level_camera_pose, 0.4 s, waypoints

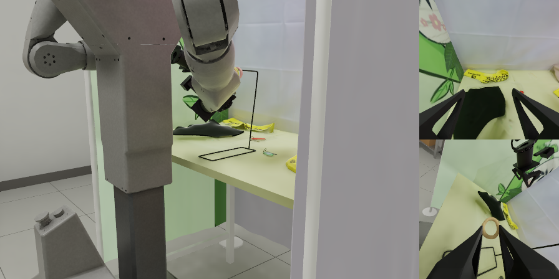R -21 173 1273, -23 25 94, 67 -66 34, 30. L -19 65 1618, 75 39 54, 60 -4 -80, 89. Camera 338, 0 22 98, 100 1 0
R495543568477525594567434534030 L495516654575539554560496420089

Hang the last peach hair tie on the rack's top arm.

R501526554483491598553415502030 L495516655
